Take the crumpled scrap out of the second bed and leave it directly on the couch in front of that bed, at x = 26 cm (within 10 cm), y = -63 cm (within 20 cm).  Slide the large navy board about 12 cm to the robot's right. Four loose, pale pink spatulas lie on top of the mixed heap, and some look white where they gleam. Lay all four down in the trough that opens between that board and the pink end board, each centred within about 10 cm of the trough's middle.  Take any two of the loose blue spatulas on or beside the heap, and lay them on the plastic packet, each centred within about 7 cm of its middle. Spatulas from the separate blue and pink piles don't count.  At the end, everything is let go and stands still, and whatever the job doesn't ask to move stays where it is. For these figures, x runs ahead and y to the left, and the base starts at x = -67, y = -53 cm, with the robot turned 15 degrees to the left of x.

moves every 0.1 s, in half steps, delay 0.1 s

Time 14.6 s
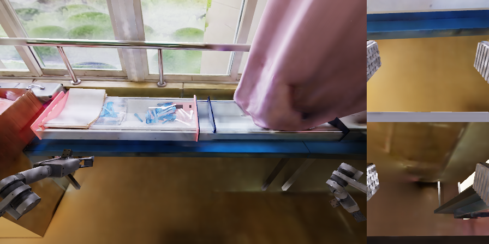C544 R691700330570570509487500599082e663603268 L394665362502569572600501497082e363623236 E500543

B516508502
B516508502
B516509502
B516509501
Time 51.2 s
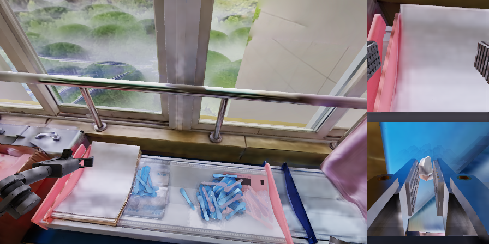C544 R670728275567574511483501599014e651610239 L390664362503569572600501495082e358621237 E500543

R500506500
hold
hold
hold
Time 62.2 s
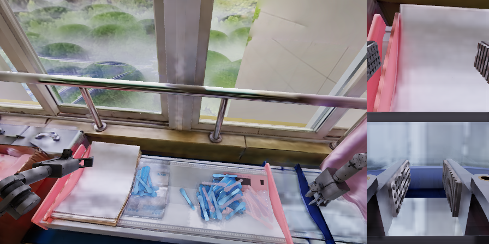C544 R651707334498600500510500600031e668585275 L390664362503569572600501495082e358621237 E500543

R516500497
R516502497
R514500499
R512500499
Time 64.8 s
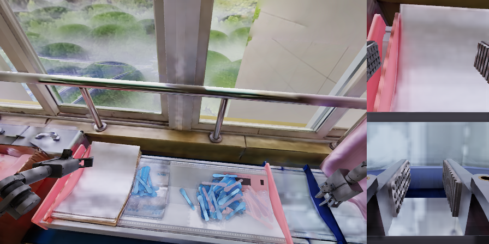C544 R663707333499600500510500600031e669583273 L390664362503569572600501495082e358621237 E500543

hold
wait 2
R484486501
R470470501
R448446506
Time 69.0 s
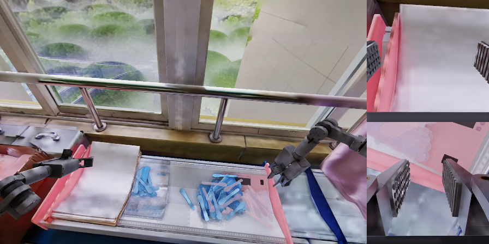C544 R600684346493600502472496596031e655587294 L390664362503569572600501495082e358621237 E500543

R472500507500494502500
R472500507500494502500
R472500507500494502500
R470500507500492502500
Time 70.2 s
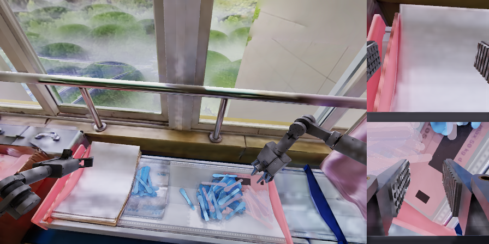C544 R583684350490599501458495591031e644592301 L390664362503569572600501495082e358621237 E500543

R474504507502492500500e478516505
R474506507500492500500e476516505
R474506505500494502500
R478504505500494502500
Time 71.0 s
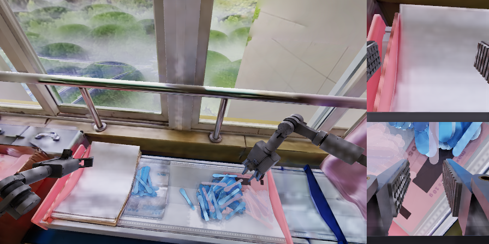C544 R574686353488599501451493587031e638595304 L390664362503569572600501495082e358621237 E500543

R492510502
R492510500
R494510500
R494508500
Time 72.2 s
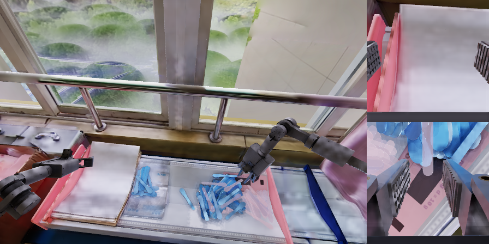C544 R571691353489599501449493586031e634597304 L390664362503569572600501495082e358621237 E500543

R496508500
R498504500
hold
hold
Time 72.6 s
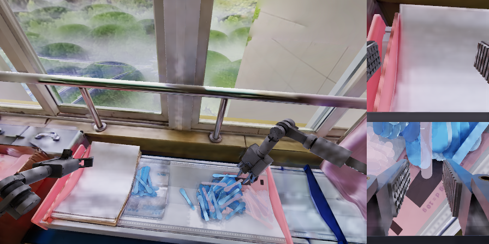C544 R571692353489599501449493586031e633598304 L390664362503569572600501495082e358621237 E500543

hold
R500506502502500500491
R502510502502500500491
R502510500500500502494
R502510502
R502510502
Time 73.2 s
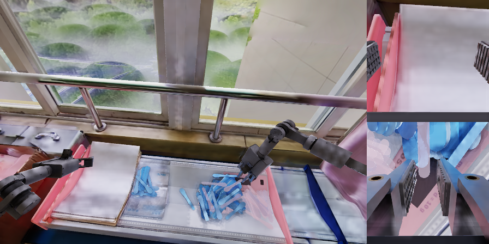C544 R571694354488599502449492586020e633598303 L390664362503569572600501495082e358621237 E500543

R500510500502500500500
R500506500
R500506500
R498508500
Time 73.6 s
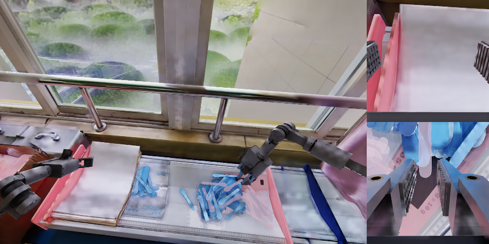C544 R571695354488599503449491586020e633599303 L390664362503569572600501495082e358621237 E500543

R498510500
R500510500
R498508500
R498510500
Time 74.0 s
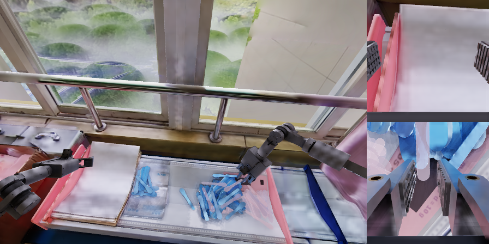C544 R571697355488599503449491586020e632600303 L390664362503569572600501495082e358621237 E500543

R498508500
hold
hold
hold
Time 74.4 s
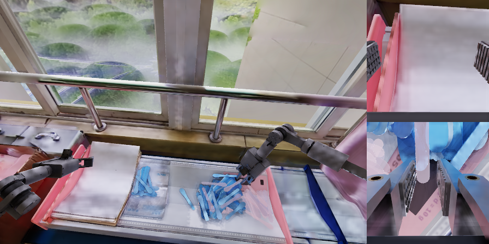C544 R570698355488599503449491586020e632600302 L390664362503569572600501495082e358621237 E500543

hold
R502500498500500500490
R504500494500500500490
R504502496500500500493
hold
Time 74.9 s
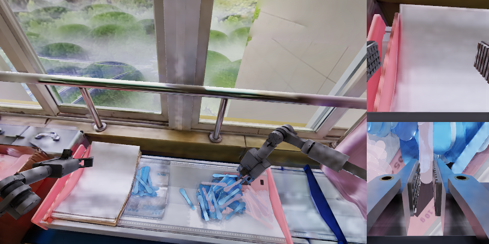C544 R570698354488599503449491586011e632601302 L390664362503569572600501495082e358621237 E500543

R500494500
R500488500
R500478500
R500472500
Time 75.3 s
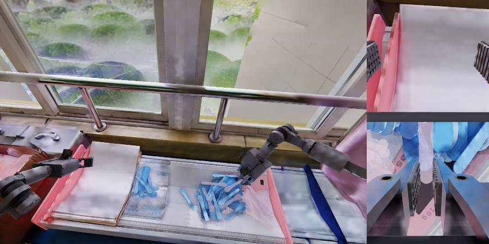C544 R571696353488599502449492586012e633599302 L390664362503569572600501495082e358621237 E500543

R500462502
R500456502
R500474502
R500494502
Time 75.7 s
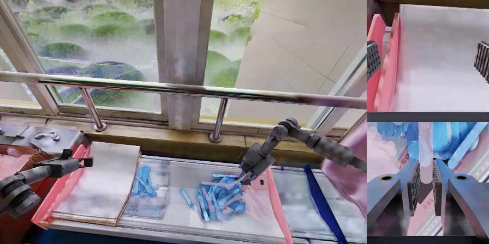C544 R571689353488599503449492586012e635597304 L390664362503569572600501495082e358621237 E500543

hold
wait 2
R512500497500502500500
R524500497500506498500
R528500497500508498500
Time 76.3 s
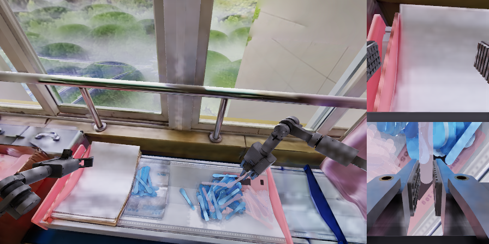C544 R573689354489599503451492587012e637596303 L390664362503569572600501495082e358621237 E500543

R528498497500506500500
R526500499498506498500
R526500499498506498500
R526498497500506500500
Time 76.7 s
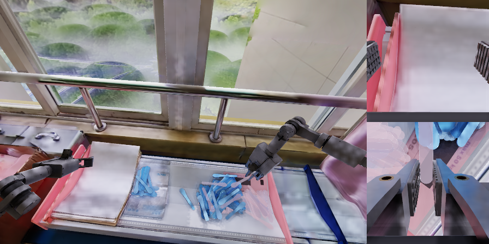C544 R578688353489599503454493588012e640595302 L390664362503569572600501495082e358621237 E500543

R530500497500508498500
R530500497500508498500
R528498497498506500500
R528498497498506498500
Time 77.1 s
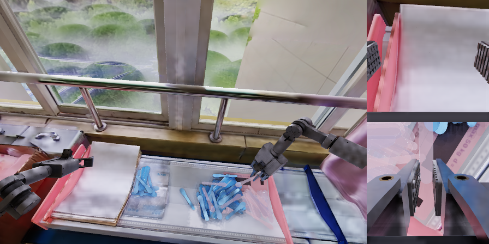C544 R584688352490599503459493591012e644594299 L390664362503569572600501495082e358621237 E500543

R528500499500508498500
R528500499500508500500
R530500497500508498500
R530498497500506498500
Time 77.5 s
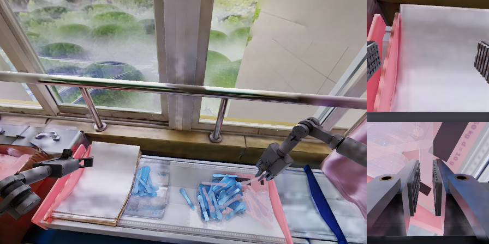C544 R591687352492600503465494593012e647592298 L390664362503569572600501495082e358621237 E500543

R528498497498506498500
R528500497498508498500
R528500497500508500500
R530500497500506500500
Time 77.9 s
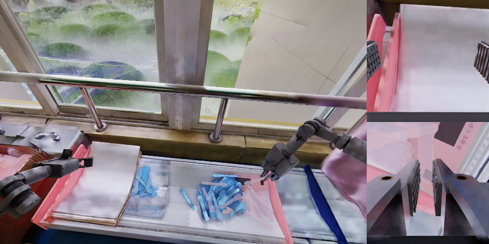C544 R596687351493600503469495595012e650591296 L390664362503569572600501495082e358621237 E500543

R528498497498506498500
R528498497498508498500
R528500499500508498500
R530500497500506498500
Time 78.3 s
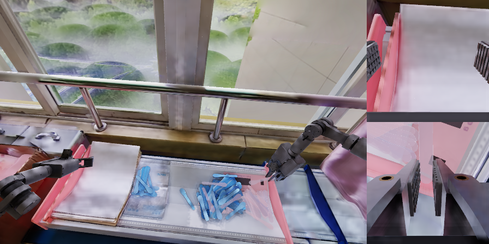C544 R602687351494600502475496597012e653589294 L390664362503569572600501495082e358621237 E500543

R528498497500506500500
R528498497500508500500
R528500497498508498500
R530500497498506498500
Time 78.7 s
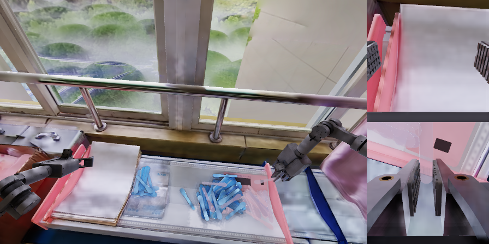C544 R607686350494600503479496598012e656587292 L390664362503569572600501495082e358621237 E500543

R528498499500506498500
R530498497500508498500
R528500497498508500500
R528500497498506498500e507502488
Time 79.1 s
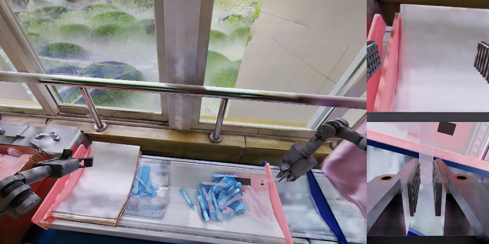C544 R613686350495600502484497599012e659586290 L390664362503569572600501495082e358621237 E500543

R528498499500506498500e507502488
R528500497500508500500
R530500495500508498500
R528498497500506498500
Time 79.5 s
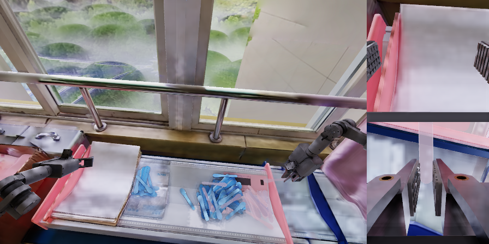C544 R619685349496600502490498599012e660585288 L390664362503569572600501495082e358621237 E500543

R528500497498506498500
R528500497498508498500
R528498499500508500500
R528500497500506500500
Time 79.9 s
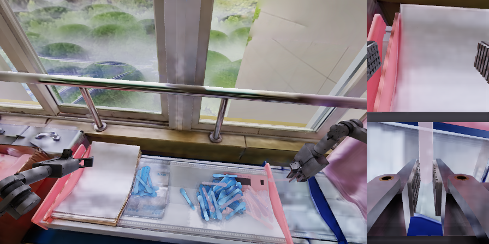C544 R625685349497600501495499600012e662584287 L390664362503569572600501495082e358621237 E500543

R528500495498506498500
R528502497498508498500
R528506499500510498500
R528508497500510498500
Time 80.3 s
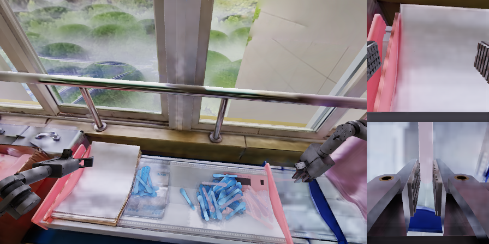C544 R632685348499600501501499600012e664582285 L390664362503569572600501495082e358621237 E500543

R526508497498508498500
R526508497498508498500
R522514497
R520520495
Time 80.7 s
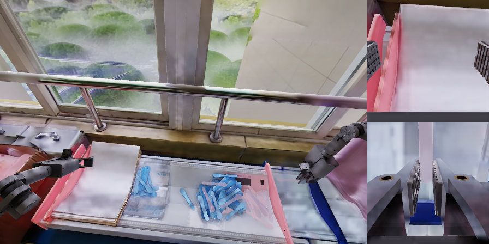C544 R637687348500600500507500600012e665582284 L390664362503569572600501495082e358621237 E500543

R518520497500502500500
R518520497
R518520497500504500500
R512524497
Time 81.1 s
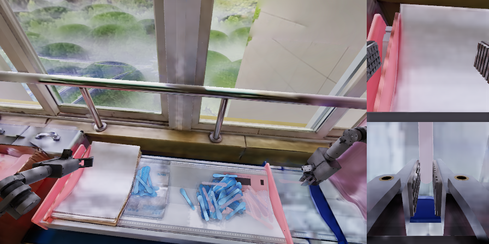C544 R641691347500600500508500600012e665583283 L390664362503569572600501495082e358621237 E500543

R508526498
R506526498
R506528498
R506528498
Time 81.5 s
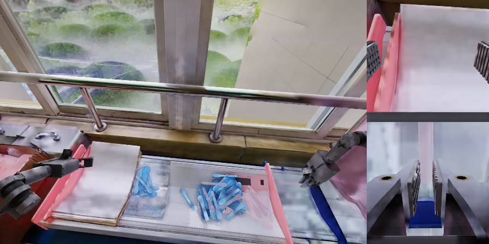C544 R643696348500600501510499600012e663586282 L390664362503569572600501495082e358621237 E500543

R504528500
R504528500
R504526498
R504526498
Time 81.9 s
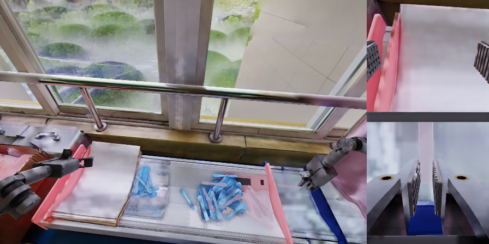C544 R645703347500600500510500600012e661590282 L390664362503569572600501495082e358621237 E500543

R502528500
R502528500
R502526498
R504524498
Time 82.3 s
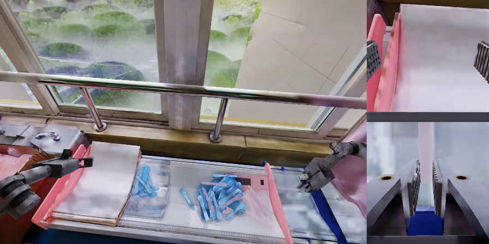C544 R646709347500600500510500600012e658593283 L390664362503569572600501495082e358621237 E500543

R502522498
R502520500
R502518500
R500512500
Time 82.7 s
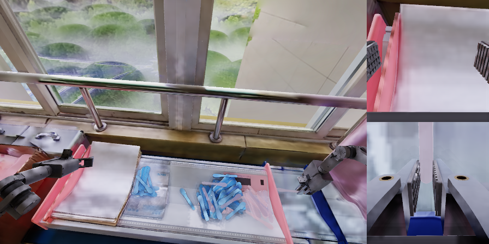C544 R646712347500600500510500600012e657595283 L390664362503569572600501495082e358621237 E500543

R500512500
R502512500
R502512498
R502512500
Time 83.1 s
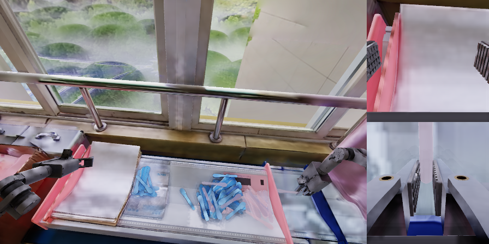C544 R647715346500600500510500600012e655596283 L390664362503569572600501495082e358621237 E500543

R500510500
R500510500
R502510500
R502508500
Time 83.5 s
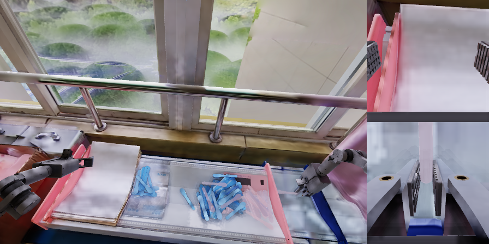C544 R647717346500600500510500600012e654597284 L390664362503569572600501495082e358621237 E500543

R502508500
R500510500
R500510500
R500510500
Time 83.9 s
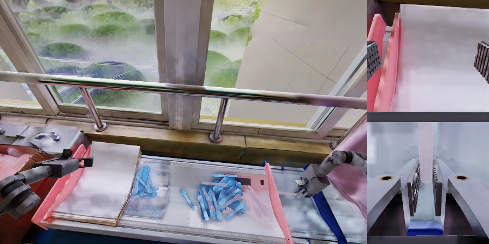C544 R647719346500600500510500600012e653598284 L390664362503569572600501495082e358621237 E500543

R502510500
R502508500
R500504500
hold
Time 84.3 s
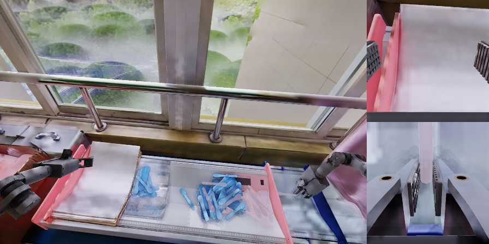C544 R648721346500600500510500600012e652599284 L390664362503569572600501495082e358621237 E500543

hold
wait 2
R500502500500500500519
R500502500500500500519
R500500500500500500513
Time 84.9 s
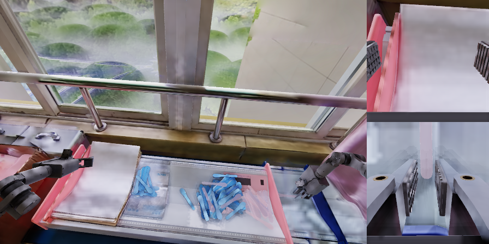C544 R647721346500600500510500600022e652599284 L390664362503569572600501495082e358621237 E500543

hold
hold
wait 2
R492490500
R484478501
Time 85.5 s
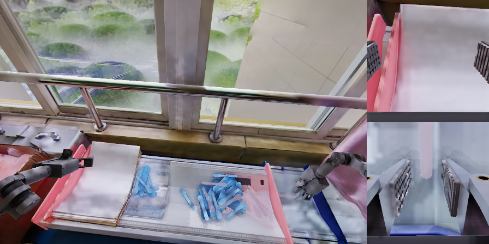C544 R647721346500600500510500600029e652599284 L390664362503569572600501495082e358621237 E500543

R460448504
R440420507
R434412509
R438414509
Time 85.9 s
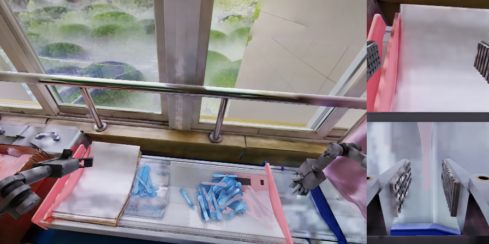C544 R635705347499600500511501599029e657593285 L390664362503569572600501495082e358621237 E500543

R434416507
R432416507
R436436501502496500500
R438456497502494502500
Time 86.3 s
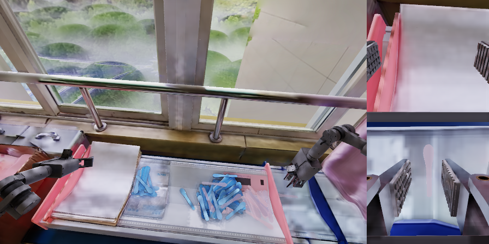C544 R622690348499600500510500600029e659589287 L390664362503569572600501495082e358621237 E500543

R454474494502492502500
R472490491502492502500
R476494493502494502500e498512492
R474494493504494502500e496512492
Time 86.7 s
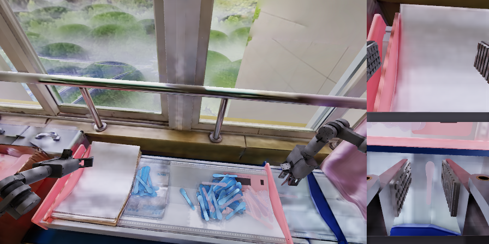C544 R613684347499600502504498600029e658588289 L390664362503569572600501495082e358621237 E500543

R472496491504494502500
R475498489502494500500
R475498489502494502500
R474500491502494502500
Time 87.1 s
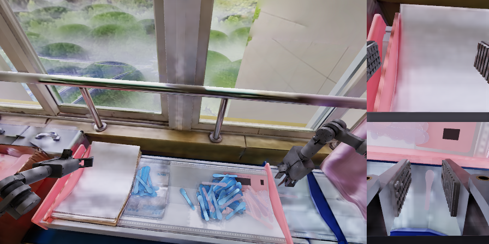C544 R607683345497600504499496600029e658589288 L390664362503569572600501495082e358621237 E500543

R476500491502494500500
R473500489502494502500
R473500489502494502500
R473500489502494502500
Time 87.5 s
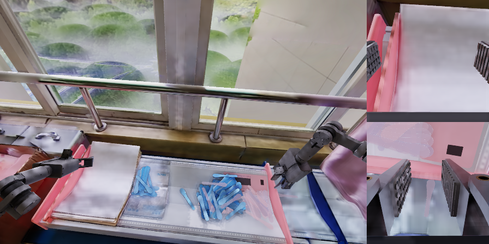C544 R602683343496600506495494600029e657591288 L390664362503569572600501495082e358621237 E500543

R473500489502494502500
R475500489502494502500
R474500491504494502500
R476500491504494500500
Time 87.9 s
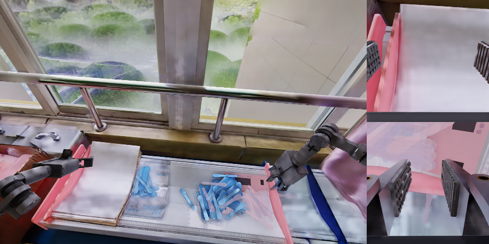C544 R597683341495600508490492599029e656592287 L390664362503569572600501495082e358621237 E500543

R473500489502494502500
R473500489502494502500
R473500489502494502500
R473500489502494502500
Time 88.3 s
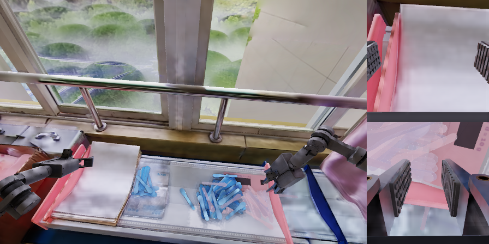C544 R592683339494599509486490599029e655594287 L390664362503569572600501495082e358621237 E500543

R475500489502494502500
R473500489502494502500
R473502489502494502500
R473500489502494502500
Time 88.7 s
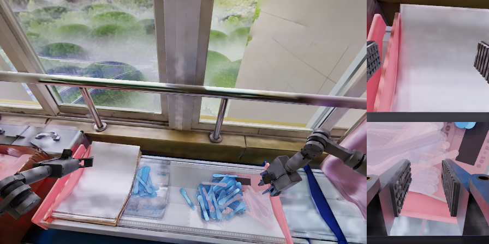C544 R586683336492599510482488598029e653595287 L390664362503569572600501495082e358621237 E500543

R475500489502494500500e494498510
R474500491502494502500e495496512
R474500491504494502500
R475500489504494500500
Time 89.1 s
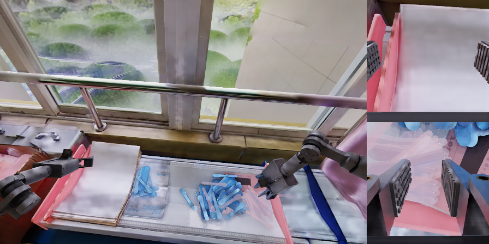C544 R580683334491599512477486596029e651596288 L390664362503569572600501495082e358621237 E500543

R473500487502494502500
R473500489502494502500
R473500489502494502500
R471500489502494502500e493498512
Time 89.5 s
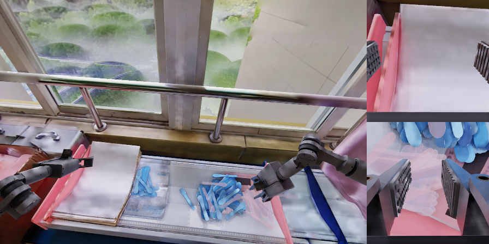C544 R575683331489598513473484595029e649598288 L390664362503569572600501495082e358621237 E500543

R473500489502494502500e493496514
R476500491502494502500
R476500491502494500500
R473500489502494500500
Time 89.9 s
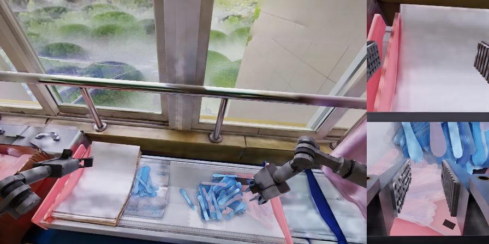C544 R569684329488598515469482593029e647599290 L390664362503569572600501495082e358621237 E500543

R471500489502494502500
R473500489502494502500e493498512
R473500489502494502500e493496514
R476498491504494502500
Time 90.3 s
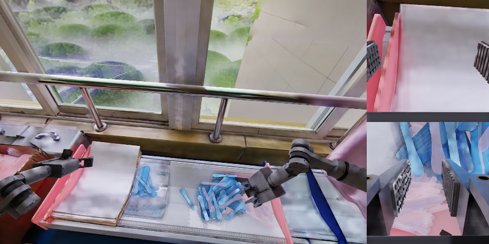C544 R564684327486598515466481592029e645600291 L390664362503569572600501495082e358621237 E500543

R474498491504494502500
R473500489502494502500
R473500489502494502500
R473500489502494502500e487496517
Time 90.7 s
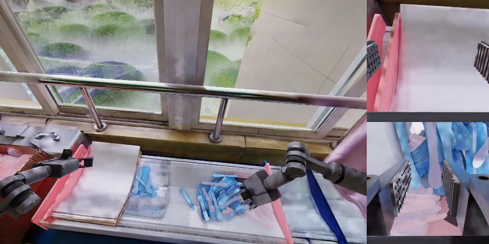C544 R559683325484597517462478590029e642601292 L390664362503569572600501495082e358621237 E500543

R473500489502494502500e489494521
R476502493502492500500
R476506493502494502500
R478506493502494502500
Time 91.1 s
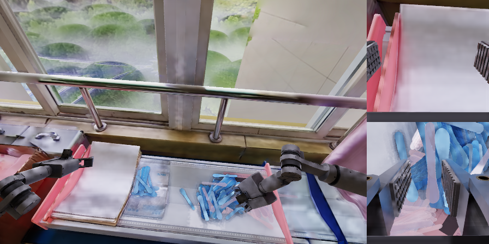C544 R553683323482597518458476587029e640601295 L390664362503569572600501495082e358621237 E500543

R480506493502494500500
R482506493502496502500
R484506495502496502500e495492514
R488504497e495486520
